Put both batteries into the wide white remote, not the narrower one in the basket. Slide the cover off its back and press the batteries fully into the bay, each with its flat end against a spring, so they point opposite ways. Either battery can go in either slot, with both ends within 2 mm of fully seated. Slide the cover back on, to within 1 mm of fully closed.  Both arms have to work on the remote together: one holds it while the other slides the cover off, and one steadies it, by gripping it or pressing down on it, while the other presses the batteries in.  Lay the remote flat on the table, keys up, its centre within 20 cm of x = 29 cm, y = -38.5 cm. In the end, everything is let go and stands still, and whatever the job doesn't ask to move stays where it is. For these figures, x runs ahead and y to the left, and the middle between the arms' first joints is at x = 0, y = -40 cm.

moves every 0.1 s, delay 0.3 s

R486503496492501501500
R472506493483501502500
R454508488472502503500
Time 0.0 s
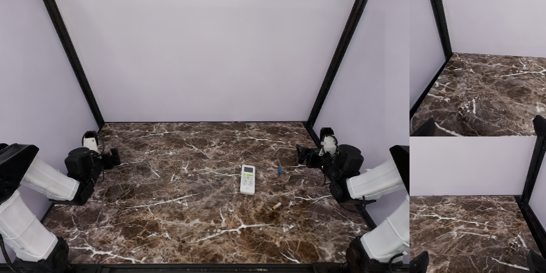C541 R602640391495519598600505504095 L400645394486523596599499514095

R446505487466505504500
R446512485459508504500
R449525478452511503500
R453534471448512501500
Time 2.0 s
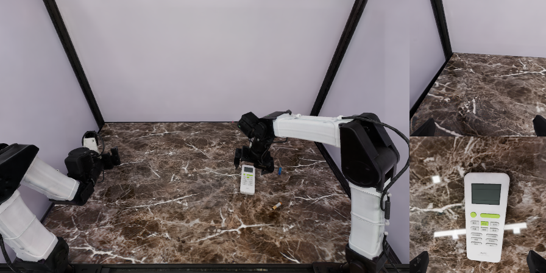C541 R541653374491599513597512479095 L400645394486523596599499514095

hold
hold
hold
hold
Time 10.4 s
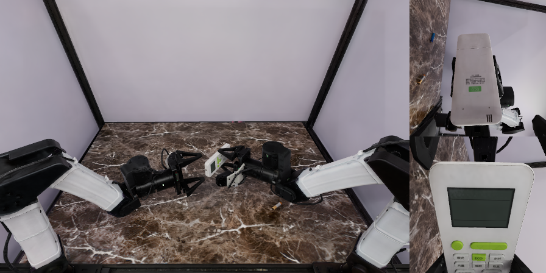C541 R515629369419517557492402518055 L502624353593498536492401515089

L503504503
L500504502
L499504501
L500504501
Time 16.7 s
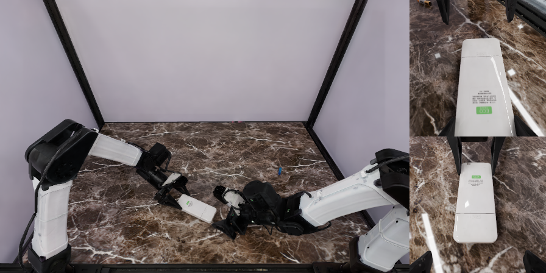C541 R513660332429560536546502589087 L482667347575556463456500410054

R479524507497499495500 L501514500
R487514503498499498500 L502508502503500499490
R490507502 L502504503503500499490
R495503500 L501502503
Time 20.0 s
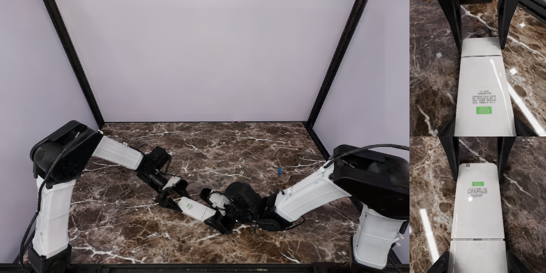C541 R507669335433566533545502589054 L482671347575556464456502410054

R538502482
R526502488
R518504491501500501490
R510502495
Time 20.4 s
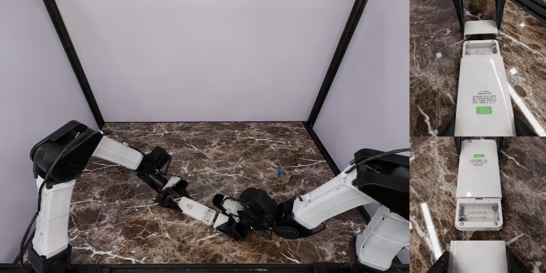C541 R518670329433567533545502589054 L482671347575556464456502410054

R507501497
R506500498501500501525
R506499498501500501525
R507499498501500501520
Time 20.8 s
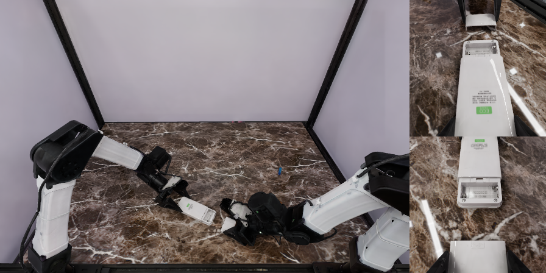C541 R521670327433567532545502589054 L482671347575556464456502410054

R507499498
R508484499502496496500
R507468501503491492500
R526464513506480483462
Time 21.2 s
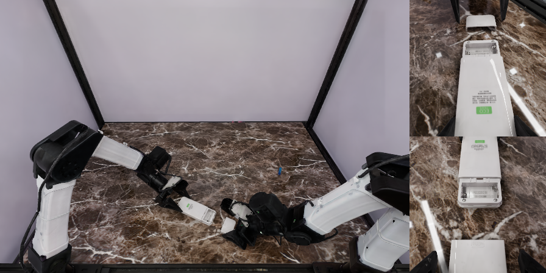C541 R522670327433567533545502589077 L482671347575556464456502410054

R543468526509471474462
R568493534510465464475
R581515527508459456500
R583522517506453455500
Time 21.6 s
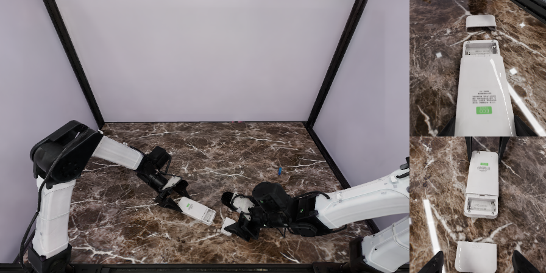C541 R523655333432566531535492593040 L482671347575556464456502410054

R582520515504451456500
R579517515504451458500
R577513516503451460500
R563519505498459467500
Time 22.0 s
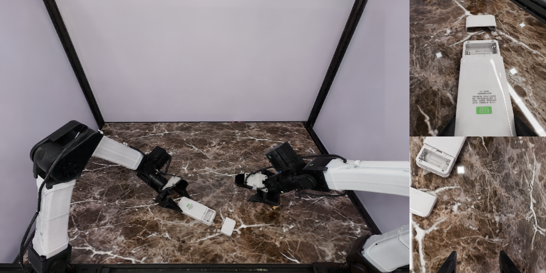C541 R546653350453585524501473596040 L482671347575556464456502410054

R552525496494468473500
R534527486490478481500
R523523483490486487500
R515514487492493492500
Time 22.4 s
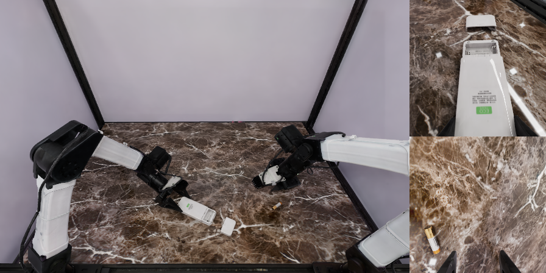C541 R563655358474595516459474587040 L482671347575556464456502410054

R512508491494497495500
R510506492494499496500
R510506492494499496500
R510506492494500496500
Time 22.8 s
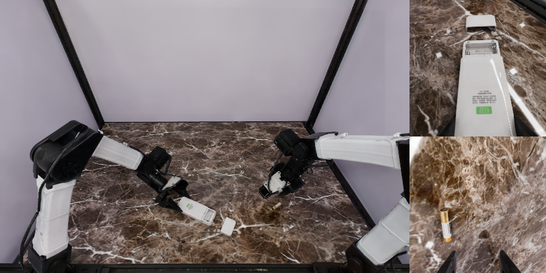C541 R566659356480598509448481583040 L482671347575556464456502410054

R510506492494500497500
R508504493495500497500
R505502495497500498500
R502500497
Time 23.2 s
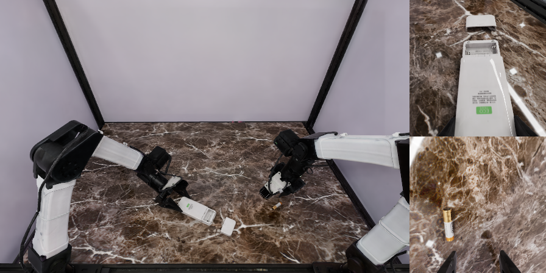C541 R567660355482598507447484583040 L482671347575556464456502410054

hold
hold
hold
hold
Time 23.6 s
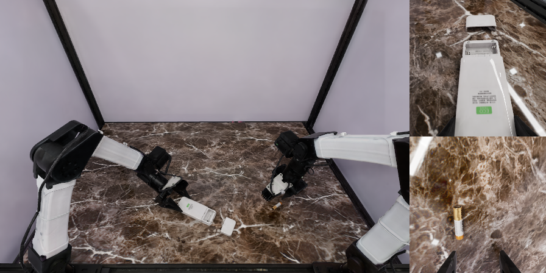C541 R569660354484599504447488584040 L482671347575556464456502410054

R501511496496500499500
R503522492492500497500
R505528489489500496500
R505529488489500495500
R504520491492500497500
R503514493495501498500
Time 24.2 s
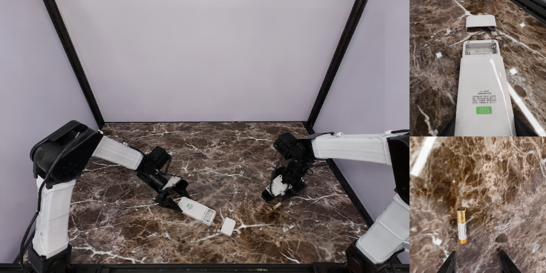C541 R569665353486599497446495584040 L482671347575556464456502410054

R502508495
R501505497
R501504497
R501504497
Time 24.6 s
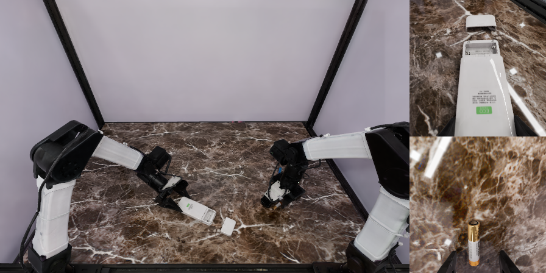C541 R570670351489599491446502584040 L482671347575556464456502410054

R501504497
R501504497
R501504497
R502504496
R502503496
R502502496
R501501497
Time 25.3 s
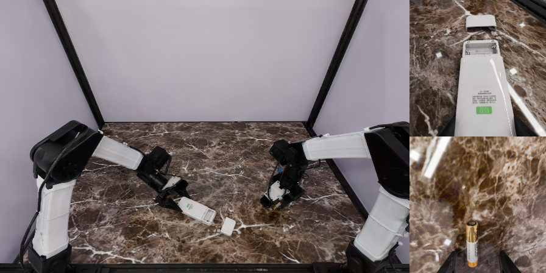C541 R570670351489599491446501584040 L482671347575556464456502410054

R501501497
R501501497
R501501497
R501501497
R501501497
R501501497
R501501497
R501501497
R501501497
R502503497498500499488
R502505496497500499488
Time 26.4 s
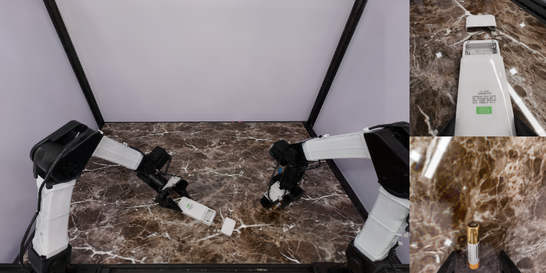C541 R570670351489599491447502585040 L482671347575556464456502410054

R502505496497500499463
R503505494497499498471
R504505493496499498484
R504505493496499498492
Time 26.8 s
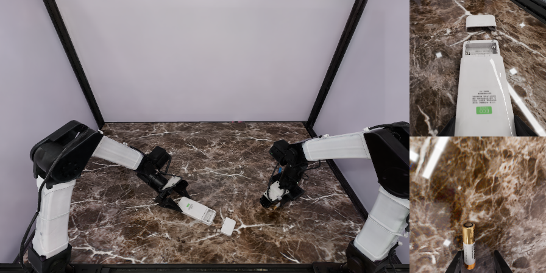C541 R569670352488599493447500585016 L482671347575556464456502410054

R504505493496499498492
R504505493496499498492
R503486493498497498492
R502467493499495498491
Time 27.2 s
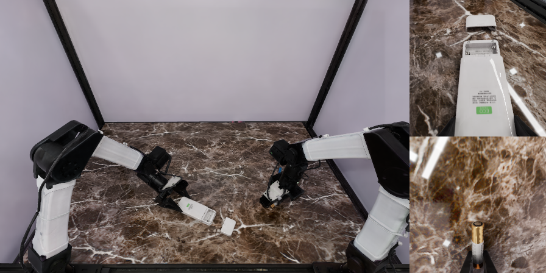C541 R569670352488599493447500585009 L482671347575556464456502410054

R479457491503489497491
R452448496509484498491
R423454501515480500491
R411465498516480500491
R412476497515483500492
R413484498514485499492
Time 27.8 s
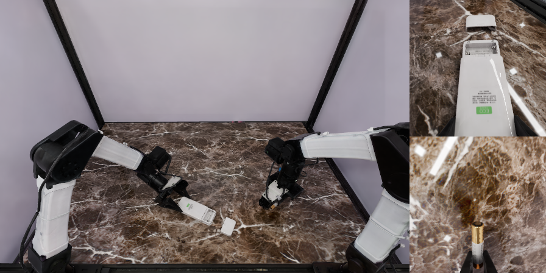C541 R560662348493599492435501576009 L482671347575556464456502410054

R411484500515486500491
R409481501516485501491
R417482501514486501491
R427484501513488501491
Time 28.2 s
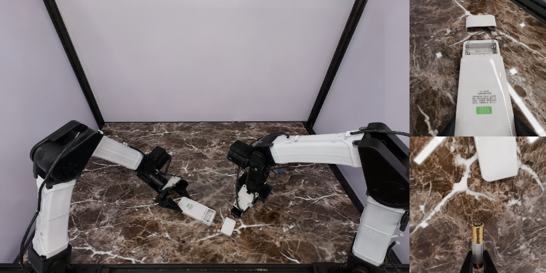C541 R533659344496600501420496561009 L482671347575556464456502410054

R454493502509492499491
R474499502506495497491
R489499503504498498491
R491496503503499499491
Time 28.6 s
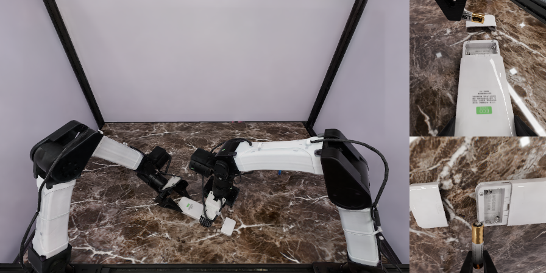C541 R510659343496599511412491547009 L482671347575556464456502410054

R490490504503499502491
R488487504504499503491
R487485504504499504491
R487485504504499504491
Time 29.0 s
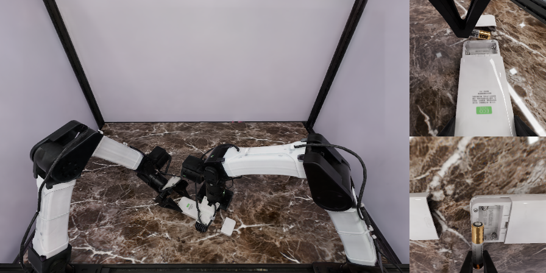C541 R510663342502599510412497547009 L482671347575556464456502410054

R486485504504499504491
R486485504504499505491
R487487503503499504491
R493492501502499503491
R496494501
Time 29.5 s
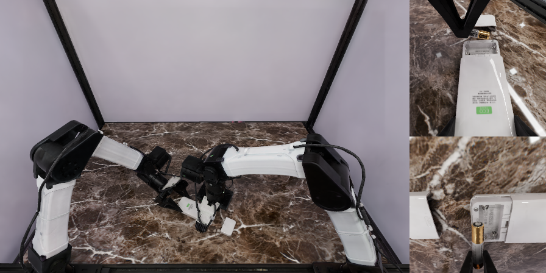C541 R509661343502599511412496547009 L482671347575556464456502410054

R499497501
R499497501
R499497501
R499498501
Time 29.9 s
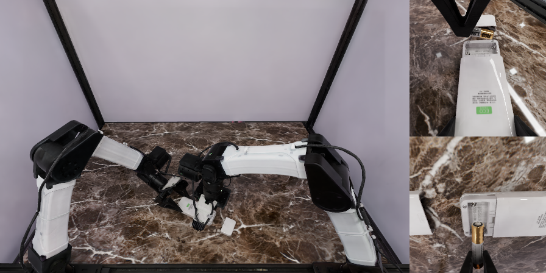C541 R507660343500599513411494546009 L482671347575556464456502410054

R499498500
R499498500
R499498500
R499498500
R500498500
hold
R501498500
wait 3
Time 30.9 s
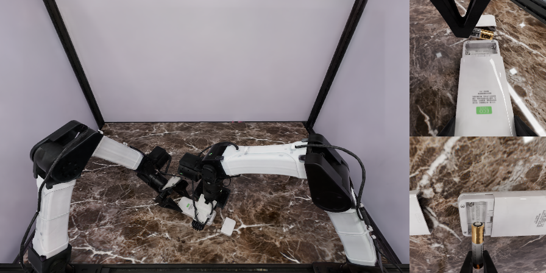C541 R507660343499599513411493546009 L482671347575556464456502410054

R502502499
R502502499
R501502499
hold
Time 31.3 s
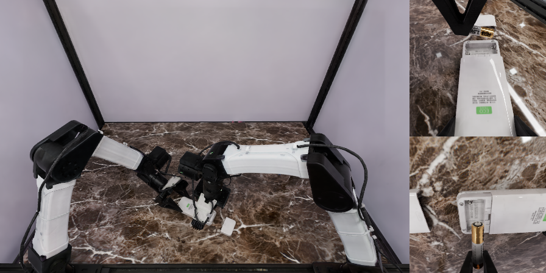C541 R507659343499599513411493546009 L482671347575556464456502410054

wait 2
R502508499499500498491
R503515499498500496491
R504519498498500495491
R504523498497500494491
R504525497497500494491
R504527497497500493491
R503522498497500494491
R502517498498500495491
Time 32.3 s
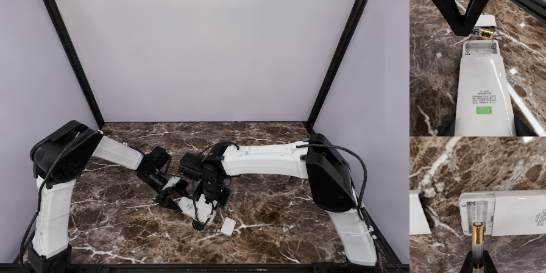C541 R508661343500599512411495546009 L482671347575556464456502410054

R502514499498500496491
R501511499499500497491
R501511499499500497491
R501511499499500497491
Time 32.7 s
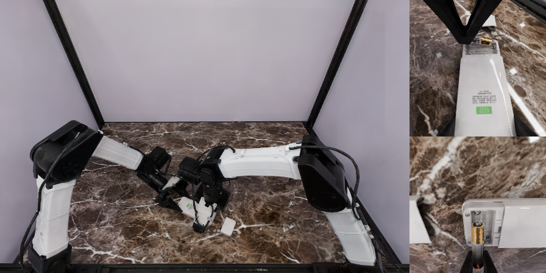C541 R508664343503599511411497546009 L482671347575556464456502410054

R501510499
R500507499
hold
hold
hold
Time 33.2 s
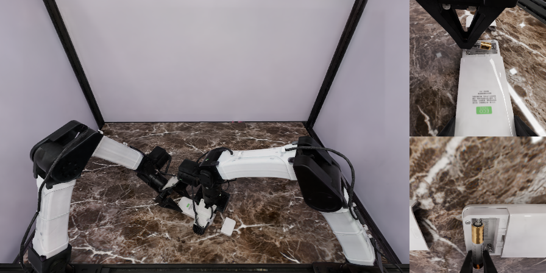C541 R508666343505599510411499546009 L482671347575556464456502410054

R499498500500500500514
R499498500500500500505
R499497500
R500497500500501500495
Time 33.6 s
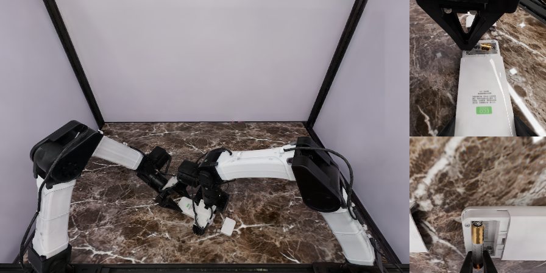C541 R508666343505599511411499546009 L482671347575556464456502410054

R500488500501501503500
R501480500502500505500
R501477501496500508500
R501474501490500511500
